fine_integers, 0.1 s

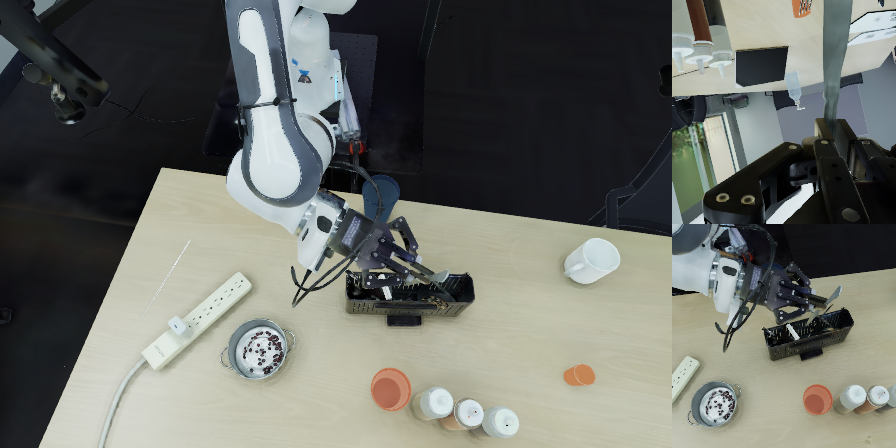R 572 279 274, 29 91 -30, -90 37 24, 11. Camera 817 164 893, -46 -5 -89, -11 99 0
57226,27907,27420,-9705,17669,10093,1073

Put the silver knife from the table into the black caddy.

57166,27602,23260,-9658,17707,10085,15
